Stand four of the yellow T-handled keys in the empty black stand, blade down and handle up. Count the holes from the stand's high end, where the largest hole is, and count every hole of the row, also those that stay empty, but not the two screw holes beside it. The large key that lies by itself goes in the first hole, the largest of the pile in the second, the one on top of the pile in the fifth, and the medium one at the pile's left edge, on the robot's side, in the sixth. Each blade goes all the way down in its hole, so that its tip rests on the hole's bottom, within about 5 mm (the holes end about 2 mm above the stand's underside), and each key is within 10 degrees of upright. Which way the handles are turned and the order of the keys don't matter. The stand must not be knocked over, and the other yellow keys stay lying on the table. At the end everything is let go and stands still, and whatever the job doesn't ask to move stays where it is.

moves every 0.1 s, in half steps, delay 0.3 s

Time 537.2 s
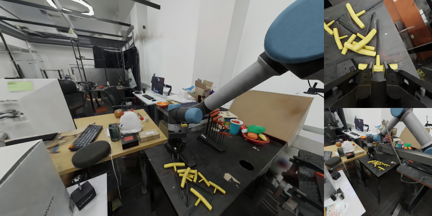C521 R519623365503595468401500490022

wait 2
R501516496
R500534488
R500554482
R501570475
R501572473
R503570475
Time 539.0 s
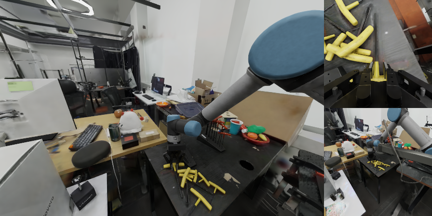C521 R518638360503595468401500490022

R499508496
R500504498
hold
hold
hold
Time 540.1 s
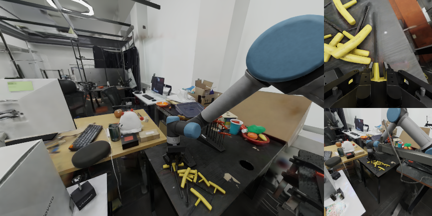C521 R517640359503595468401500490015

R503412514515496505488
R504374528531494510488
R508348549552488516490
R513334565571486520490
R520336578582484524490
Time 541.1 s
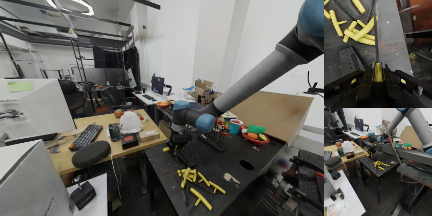C521 R519614369494600504402494481012

R556408576596482529490
R560420574598482529490
R563442567597482527490
R566458562597482527490
R563480557591484524490
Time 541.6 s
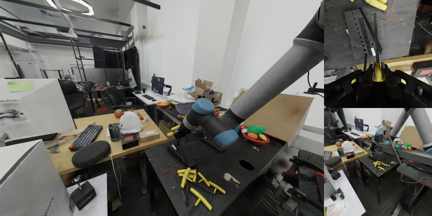C521 R525598381476584549406492468012

R557496552584486524490
R541512553563490518490
R523522554541494512490
R513520542524496505490
R506514531513498502490
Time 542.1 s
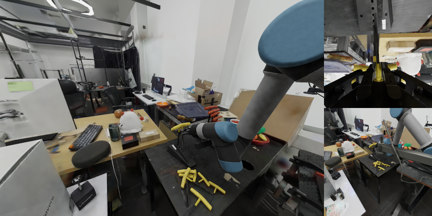C521 R534594391459544580411498455012

R504508520506500501490
R502502512
R502500508
R503498505
R503498505
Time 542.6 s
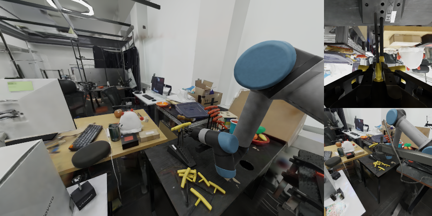C521 R535596396456535583411500454012

R503498504
hold
hold
hold
hold
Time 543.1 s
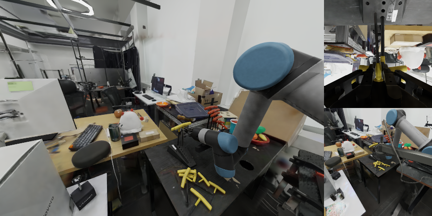C521 R535596397457534583411500454012

hold
R498498500495500505490
R497498505490500512490
R497498505490500512490
R497496505492500510490
R498496502495500507490
R498496500
R500496500
R500494500
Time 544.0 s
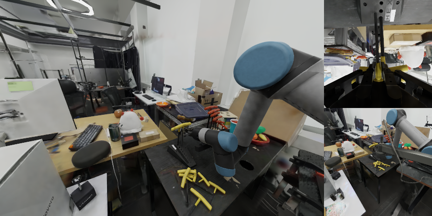C521 R535596397456535582411495454012

R500494500
R500494500
hold
hold
hold
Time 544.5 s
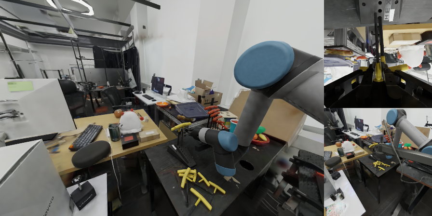C521 R535596397455536582411493454012

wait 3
R489504498
R478506494
R476510495
R478514494
R485516495
R489518496
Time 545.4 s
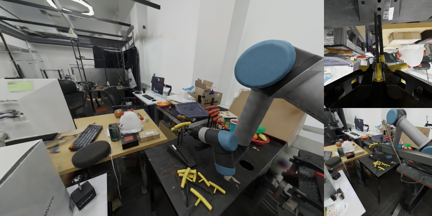C521 R534595397455535582411493454012

R493518495
R495518497
R497518496
R497518496
R499516496
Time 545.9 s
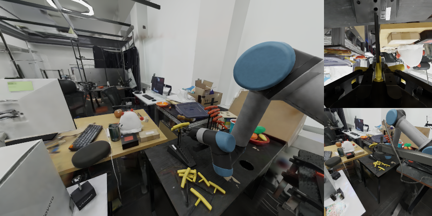C521 R532596397455535582411493454012

R499516496
R500514498
R498512498
R498510498
R498510500
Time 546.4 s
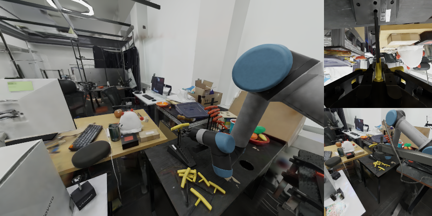C521 R532598397455535582411493454012

R498510500
R496510501
R496508501
R496506503
R498506500
R498506500
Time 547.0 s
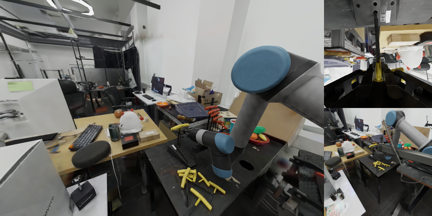C521 R532598397455535582411493454012

R500508500
R500510498
R500510498
R502510498
R502510498
R502510498
R502510498
R502510498
R502510498
R502510498
R502504498
R502496498
R504490497
R505484497
R516480499
R529478500
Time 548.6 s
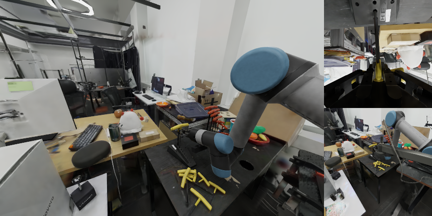C521 R531599398455535582411493454012

R527482501
R521484502
R513488502
R507490503
R505490503
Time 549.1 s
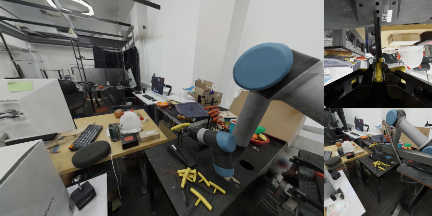C521 R534597397455536582411493454012

R503490504
R502490502
R500492502
R500496500
hold
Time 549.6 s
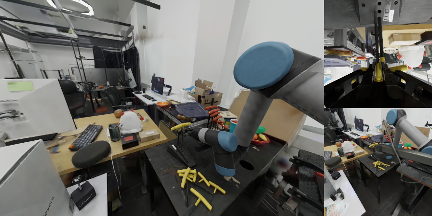C521 R535597397455536582411493454012

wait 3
R487504498
R477506499
R475510499
R475514499
R481516498
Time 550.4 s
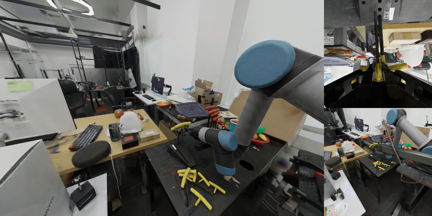C521 R535595398455535582411493454012

R489518498
R493518497
R495518497
R498518498
R498516498
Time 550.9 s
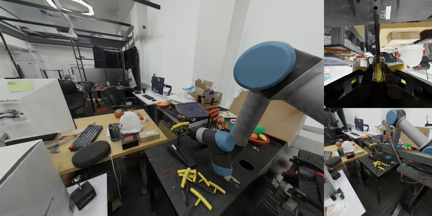C521 R531596398455535582411493454012

R500516498
R500514498
R500514498
R500512498
R498510498
